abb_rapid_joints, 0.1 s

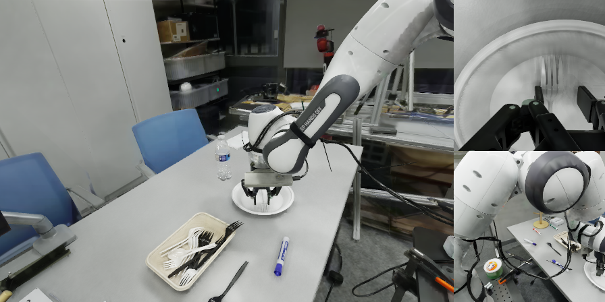R joints -28 44 14 -105 -26 149 63, 631 -161 23, 5 -7 -100, 86 51 0, 43. Camera 365 404 535, 52 -73 -44, -83 -55 -7
MoveAbsJ [-27.5,43.8,13.8,-104.9,-25.8,149.4,63.2], vmax, fine, tool0;
g_MoveTo 42.7;

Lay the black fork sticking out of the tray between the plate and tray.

MoveAbsJ [-27.8,41.1,14.5,-106.5,-25.0,148.1,63.5], vmax, fine, tool0;
g_MoveTo 43.2;
